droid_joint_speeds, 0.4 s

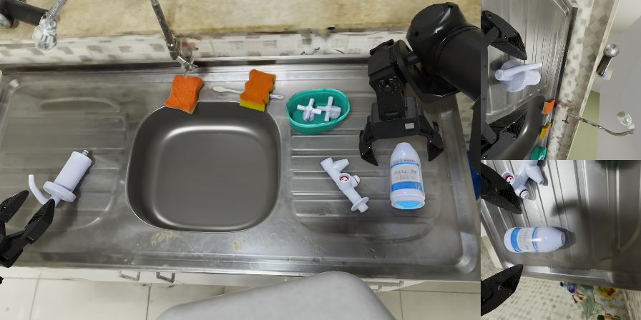R joints 77 -167 -31 -46 161 65 -69, 453 -255 79, -30 -32 -90, -4 -94 35, 92. L joints 73 106 -14 -94 148 -69 -62, 377 519 93, 91 -36 -19, -29 -90 33, 92. Camera 145 -8 852, 38 11 -92, 4 -99 -10

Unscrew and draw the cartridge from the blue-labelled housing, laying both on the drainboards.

[-0.01, 0.00, 0.00, -0.02, 0.01, -0.01, 0.00, 0.00, -0.05, -0.04, -0.01, 0.00, -0.11, 0.03, 0.07, 0.00]
